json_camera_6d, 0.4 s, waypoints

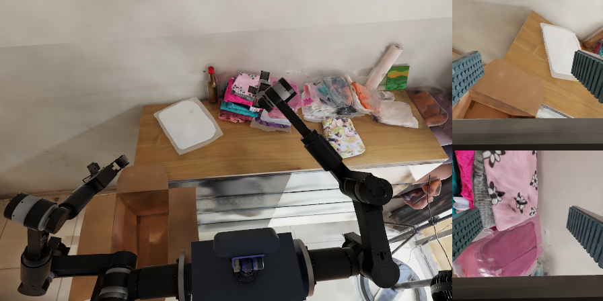R 150 -284 1106, 7 -39 92, 22 -89 -40, 84. L -397 49 880, -5 -31 95, 83 -54 -13, 84. Camera 1345, -2 -54 -84
{"right": {"position": [0.150, -0.284, 1.106], "rotation": [-0.972, -0.232, -0.027, 0.223, -0.890, -0.398], "gripper": 0.084}, "left": {"position": [-0.397, 0.049, 0.880], "rotation": [-0.553, -0.781, -0.289, 0.831, -0.541, -0.131], "gripper": 0.084}}

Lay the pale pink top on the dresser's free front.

{"right": {"position": [0.105, -0.268, 1.138], "rotation": [-0.986, -0.166, -0.015, 0.158, -0.903, -0.399], "gripper": 0.084}, "left": {"position": [-0.397, 0.049, 0.880], "rotation": [-0.555, -0.780, -0.288, 0.830, -0.542, -0.132], "gripper": 0.084}}
